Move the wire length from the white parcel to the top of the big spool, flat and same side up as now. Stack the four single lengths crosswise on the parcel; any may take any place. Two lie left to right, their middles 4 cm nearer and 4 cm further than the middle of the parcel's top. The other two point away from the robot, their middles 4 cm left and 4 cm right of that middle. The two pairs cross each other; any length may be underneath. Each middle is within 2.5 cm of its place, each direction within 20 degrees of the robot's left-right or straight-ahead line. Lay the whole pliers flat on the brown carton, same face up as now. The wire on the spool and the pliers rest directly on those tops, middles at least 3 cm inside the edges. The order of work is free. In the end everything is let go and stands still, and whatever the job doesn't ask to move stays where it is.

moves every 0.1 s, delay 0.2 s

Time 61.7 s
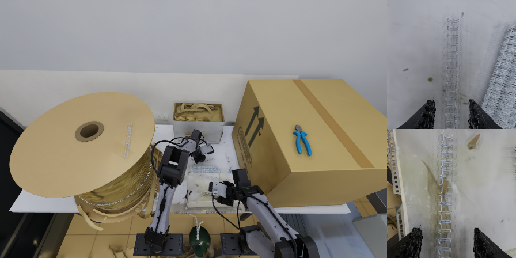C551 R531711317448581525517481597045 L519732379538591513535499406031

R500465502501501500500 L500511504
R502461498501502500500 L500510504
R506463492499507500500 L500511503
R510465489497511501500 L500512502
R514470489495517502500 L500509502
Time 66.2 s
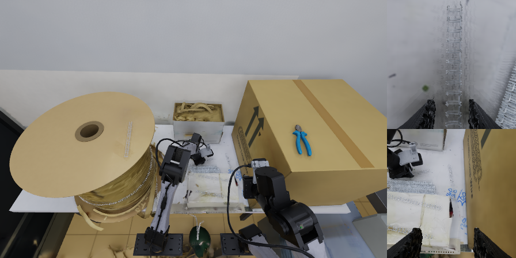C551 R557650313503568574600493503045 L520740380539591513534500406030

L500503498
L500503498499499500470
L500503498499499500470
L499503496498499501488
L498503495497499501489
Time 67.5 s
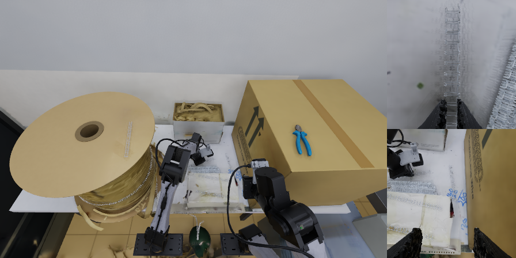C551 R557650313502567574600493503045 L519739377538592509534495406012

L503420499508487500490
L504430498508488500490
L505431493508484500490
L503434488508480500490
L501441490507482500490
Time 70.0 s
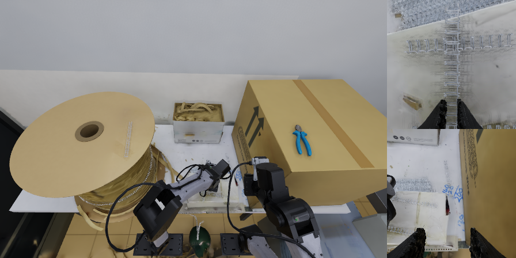C551 R560652317507573568600491499040 L519709329498596529597508479012

R495495537497492499492 L504492511511497495490
R499494542498494499495 L503497509510498495490
R499502547497495498500 L503495508508498496490
R498510547496495498500 L502493504506499497490
R498511545496496499500 L501492501504499498490
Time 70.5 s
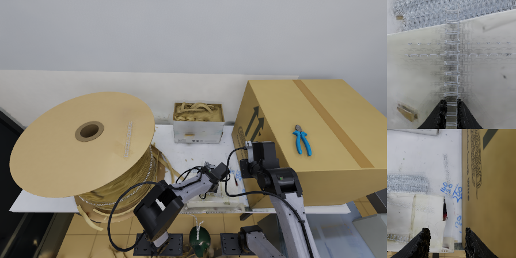C551 R560656331506581558599489504032 L520712330499594535598507483012

R499510543499497500500 L500491501503499498490
R499512543500497500500 L500491500503499498490
R499517542500497500500 L500491500503500498490
R499522540500497499500 L500491500503500498490
R499526538500497499500 L500491500
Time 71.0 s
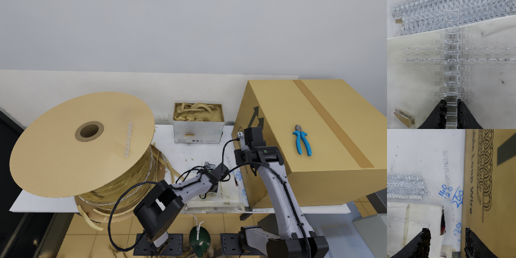C551 R560666345507587549599488507032 L520712331500593537599506484012

R499529535500497499500 L500492500
R500537530499497499500 L500492501
R501541526498497499500 L500493502
R501543525498497499500 L501494503
R501542525 L501495503
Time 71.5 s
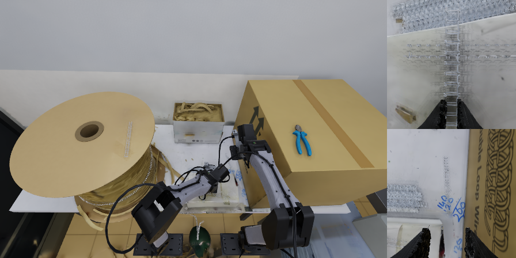C551 R559678356508588546599487509032 L520712330501593537599505484012

R501543525500498499500 L502495504
R501544525500498498500 L502496504
R501530520 L502496503
R501531520500497499500 L502497503
R501533520500497498500 L502497503
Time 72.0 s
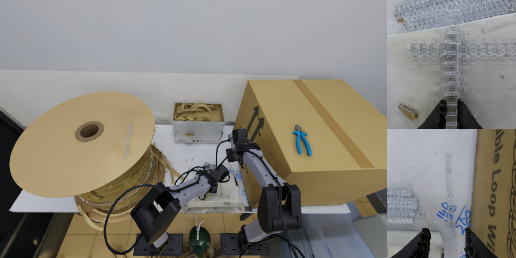C551 R559695363508590543598486510032 L520711330501593538599505484012

R501543521499497498500 L502497503
R502550519497497498500 L502498503
R503549518498497498500 L502498503
R503539517500497498500 L501498502
R504535515 L501498502
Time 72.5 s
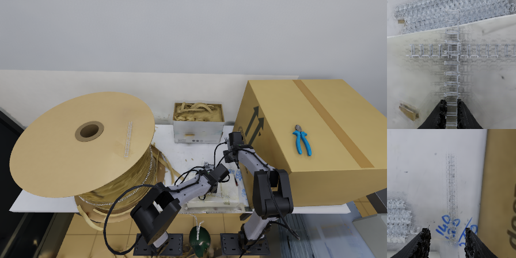C551 R559709369509590542598485512032 L520711330501592538599506484012

R505531513 L501498502
R506529511 L501498502
R506525507
R507522506
R506520504
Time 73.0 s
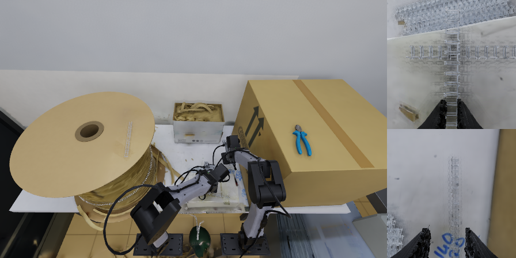C551 R559720373509590543598484513032 L520710331501592538599505484012

R506521503
R506521501497499499500
R506521500497499499500
R507521500497499499500
R507519500497499499500
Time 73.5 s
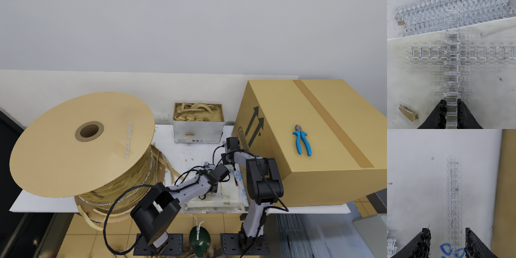C551 R559724374509589544598484513032 L520710331501592539599505484012

R506517499497499499500
R505515498497499499500
R505513498497499499500
R505513497497499499500
R505513497497499499500
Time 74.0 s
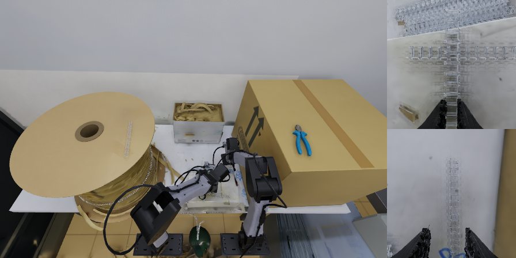C551 R560726375509589544598483513032 L520710331501592539599505484012

R505513497497499499500
R504511497497499499500
R503507498
R501502499
hold
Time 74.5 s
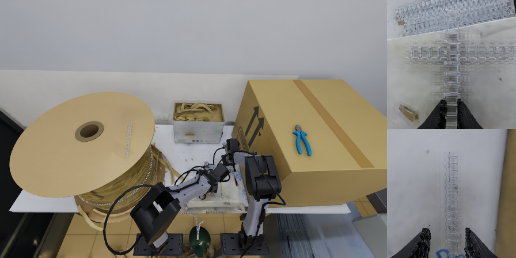C551 R561729374510590542598483514032 L520710331501592539599505484012

hold
hold
R501505502500499501500 L500500499500500500535
R503510505 L500500499500500500535
R504515506500498501500 L500499500500500500525
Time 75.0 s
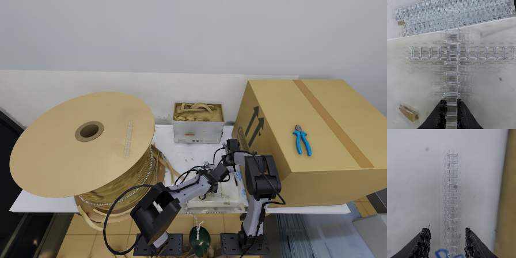C551 R561729374510590542597483514032 L520710331501592539599505484016

R503517508500497501500
R501513509501497501500 L501489499
R500510509502497501500 L502478498
R499508509502498501500 L500469495
R499508509503498502500 L497466490
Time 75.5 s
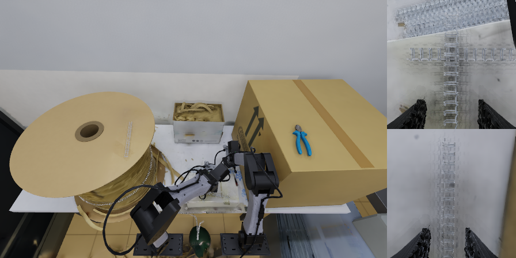C551 R564736375510591540597482516032 L520709331502592539599505484045

R499509507 L490468490499502502500
R499510506 L484470492498504503500
R498507504 L478472503499507502500
R498506501 L475473511499511502500
R498506499 L479482512498510501500
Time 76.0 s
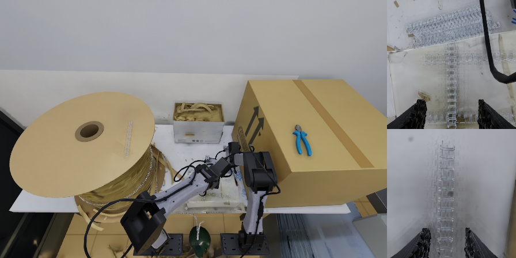C551 R564739377509590542597482517032 L520693331505591542598503481045

R498506497 L483485514498513500500
R497506497 L485486517498516499500
R498506497 L484484521499517498500
R498506497 L484480524500518497500
R498506497 L487479523500519496500
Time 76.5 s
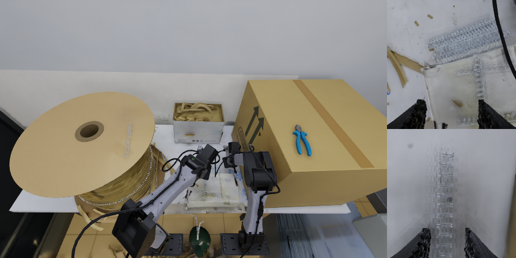C551 R564739378509590544597482517032 L509684339508590543596505472045

R498506496 L489481522500519496500
R498505496 L496490514499516496500
R498506496 L500497510497515497500
R499505496 L501502509496514497500
R499505496 L500501512496512497500
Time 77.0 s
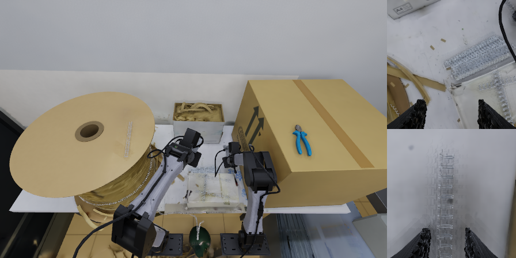C551 R564739378508589544597483517032 L501673349516587546591505459045

R499505496 L500502511497510497500
R498505496 L502503509496509497500
R498505496 L503505507496508496500
R499505496 L503505508496507496500
R499505496 L503505507496506496500
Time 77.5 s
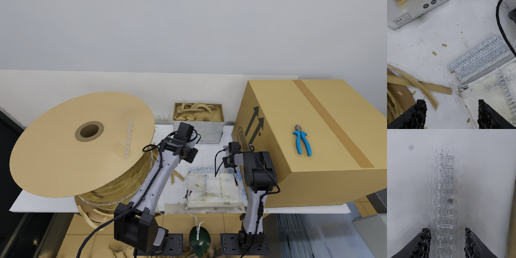C551 R564739378508589544597483517032 L498670353521587544587505450045

R499505496 L503505508496506496500
R498505496 L503505507497506496500
R499505496 L504507505496505496500
R499505496 L506509503496504496500
R498505496 L507509503496503496500
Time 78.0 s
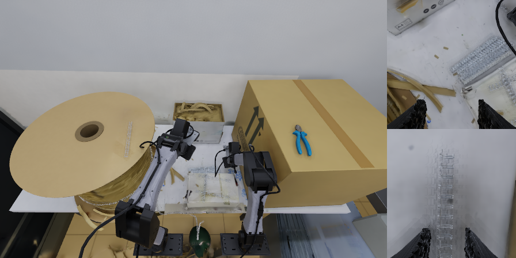C551 R564739378508589544597483517032 L496668355523587544584504447045

R499505496 L507510503496502497500
R498505496 L506510503496502497500
R499505496 L505508503497501497500
R499505496 L503504502499501497500
R498505496 L502500502
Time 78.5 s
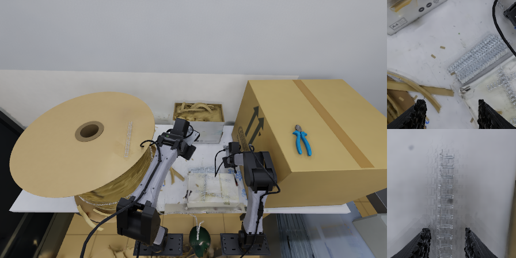C551 R564739378508589544597483517031 L497670355525588540583502445045

R499505496 L502499502
R499505496 L501500502
R499505496
R499505496
R499505496
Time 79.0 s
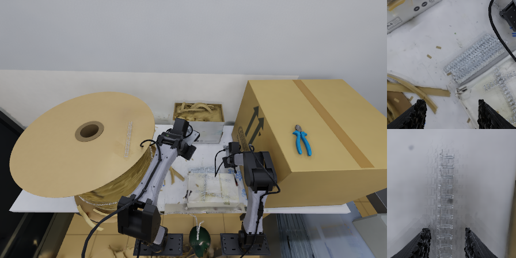C551 R564739378508589544597483517031 L498671355527588539583499444045

R498505496
R499505496
R499505496
R499505496
R499505496 L499502499
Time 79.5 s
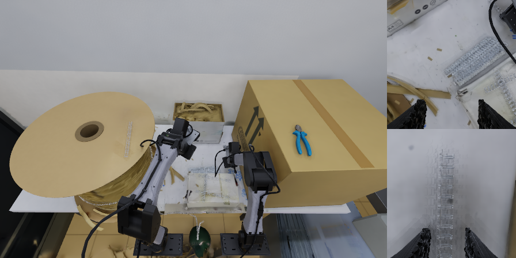C551 R564739378508589544597483517031 L498670356528587540583500444045

R498505496 L499502499
R499505496497500500470 L499502498
R499505496497500500469 L499502498
R501504496498501499489
R501503496498501498489
R501503496498501498489
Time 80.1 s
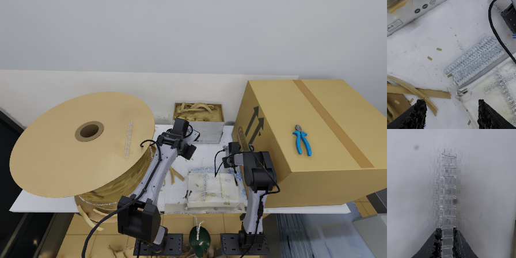C551 R563740378506590544597485518012 L498671356528587540583499444045

R499485496
R497466495
R496451501498500498490
R494436509499499498490
R491429528502496498490
R488426540505493497490
R488430533504494497490
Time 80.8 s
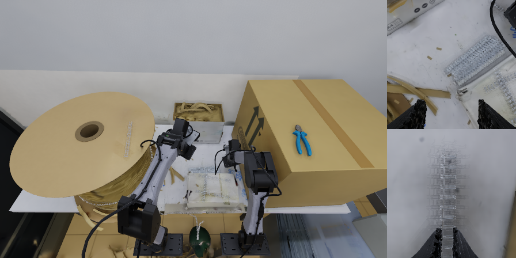C551 R563735377506593537597486519012 L498671356528588540583499444045

R489438519501496497490
R491441490497502498490
R494438470496507499490
R494432453497513499490
R497435466502512499490
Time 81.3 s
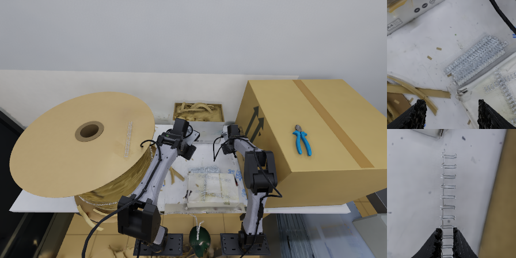C551 R559718386505592538596485524012 L498671356528588540583499444045

R498437460503514498490
R498455456502515498490
R496465448501515498490
R494466449502514498490
R492468454505514499490
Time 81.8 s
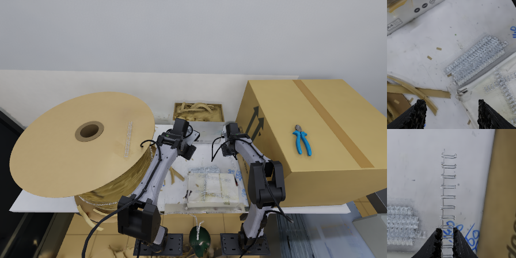C551 R555704372508594534598487514012 L498671356528588540583499444045

R492472456506514499490
R492477455506514498490
R496478467507512498490
R496479468507512498490
R496480466508512498490
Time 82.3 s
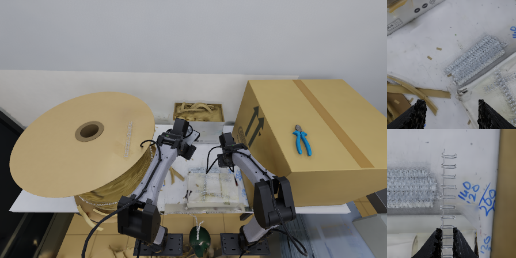C551 R548702354511595530599488504012 L498671356528587540583499444045

R493481459508512498490
R497479470508510499490
R499484472508512499490
R499491472507512499490
R501492475507511498490
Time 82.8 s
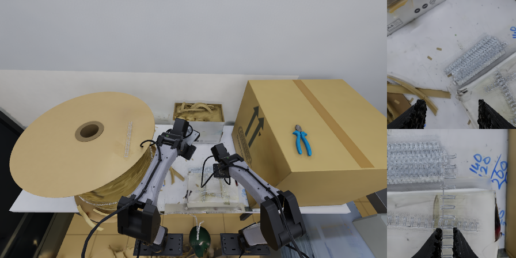C551 R543702340513594531599488497012 L498671356528587540583499444045

R501495483508509499490
R505497492508508499490
R506500495508507499490
R503497502510505499490
R502494507511504500490
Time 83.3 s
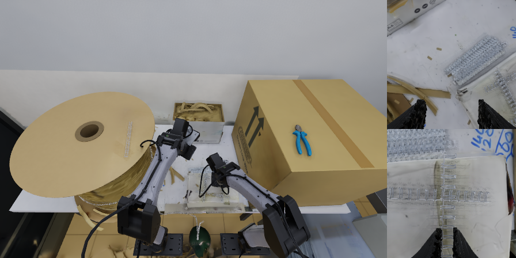C551 R542708330516595528598486490012 L498671356528587540583499444045

R502492509511503500490
R502492510510503499490
R502492510509503499490
R502493509509503499490
R503496508508503499490
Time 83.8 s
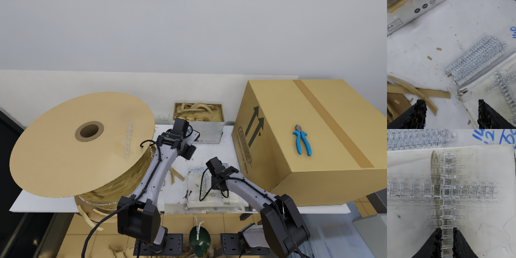C551 R542712329516594529598487488012 L498671356528587540583499444045

R503494507508503498490
R503492506507503498490
R503491504506502498490
R503491503505502498490
R503491503505502498490
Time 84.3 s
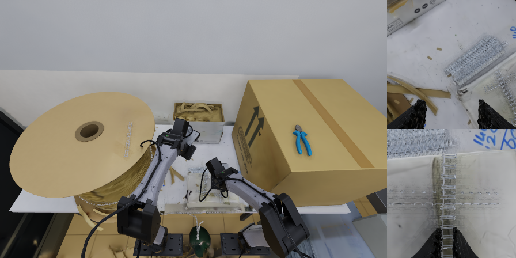C551 R541713331516593531598487487012 L498671356528587540583499444045

R503491503505502498490
R503491503505502499490
R503492503504502499490
R502492503504501500490
R501493502503500500490
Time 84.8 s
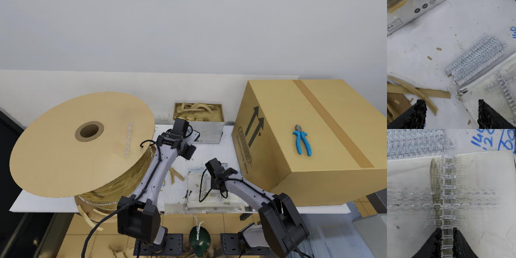C551 R542713331518593533598486486012 L498671356528587540583499444045

R500495501
R500498501
hold
hold
R500500500499500500535
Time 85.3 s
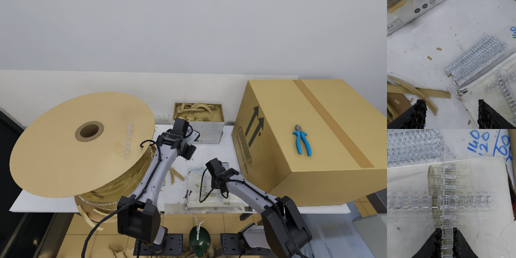C551 R542711332519592536598486485012 L498671356528587540583499444045

R500500500499500500535
R500499500499500500525
hold
R499487501
R498474503
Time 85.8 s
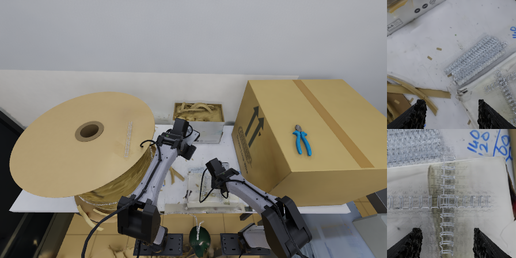C551 R542711332519592536598486485045 L498671356528587540583499444045

R496460502501500501500
R496452498
R494448486501500502519
R490447477501500503519
R484446467501501504516
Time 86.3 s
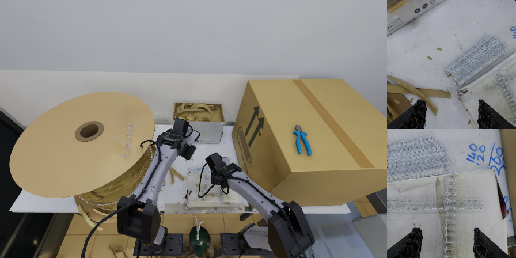C551 R540699334517591538598488485050 L498671356528587540583499444045

R481445461502502505507
R479444458503503505500
R481445458503505505500
R492463470501506503500
R504482483500508500500
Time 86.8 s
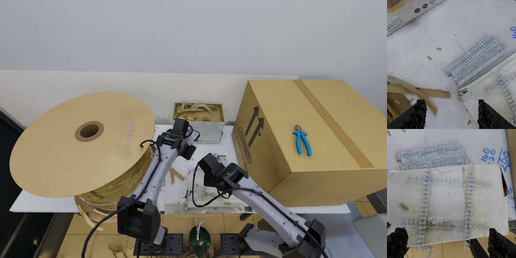C551 R528677323507589545599498490069 L498671356528587540583499444045

R512497492499507498500
R510499496499505498500
R506498499500503499500
R505497499
R503497499
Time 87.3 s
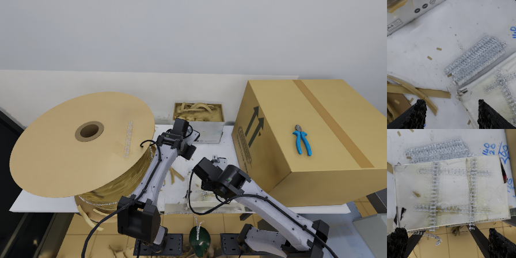C551 R527670317507589545599500486069 L498671356528587540583499444045

R502497500
R501497501
R500497501
R499498501
hold
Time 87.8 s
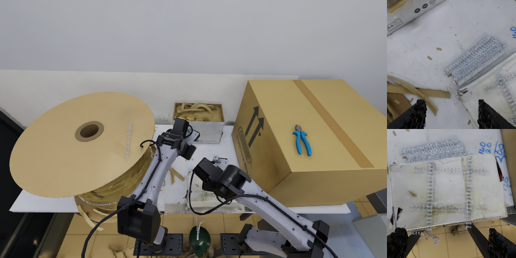C551 R528670317508589545599498485069 L498671356528587540583499444045

hold
hold
hold
hold
hold
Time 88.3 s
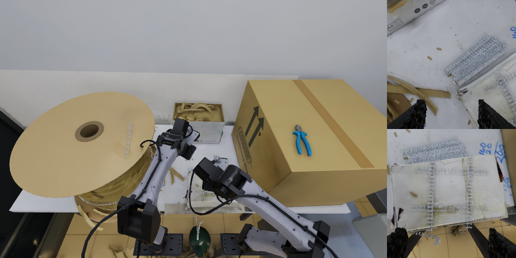C551 R528670317508589545599499485069 L498671356528587540583499444045

hold
hold
hold
hold
hold
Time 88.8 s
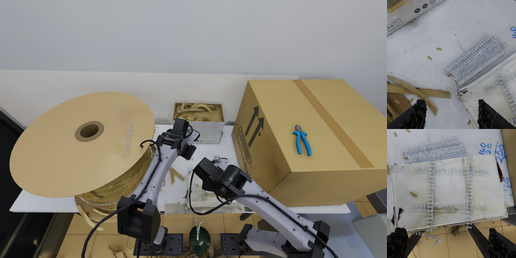C551 R528670317508589545599499485069 L498671356528587540583499444045

hold
hold
hold
hold
hold
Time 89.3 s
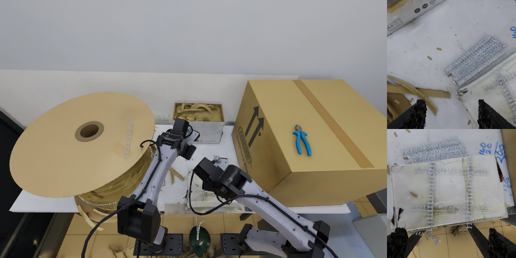C551 R528670317508589545599499485070 L498671356528587540583499444045

done
